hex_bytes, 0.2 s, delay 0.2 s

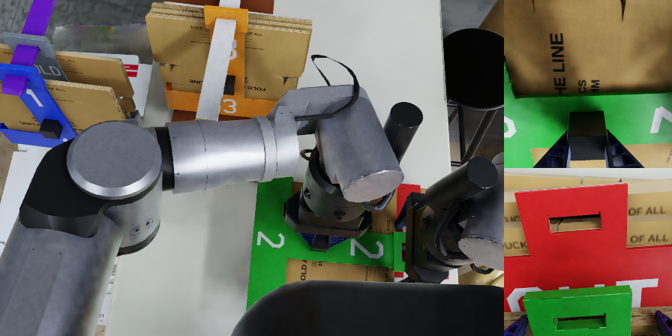R 235 801 154, -8 100 1, -13 -1 -99, 95. L 108 779 173, -1 99 -14, 100 0 -9, 26. Camera 891, 0 93 36, 100 0 0

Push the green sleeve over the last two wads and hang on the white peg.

7E28017FF8037F87F514E7FE8057FE80080B7FDEAC
